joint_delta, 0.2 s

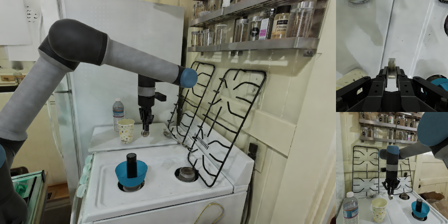R joints -177 -53 69 75 90 -177, 522 157 151, -1 0 -100, -1 -100 0, 14. Camera 234 -558 478, 47 83 -31, 88 -48 5

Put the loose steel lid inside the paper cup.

R532467452574500492486
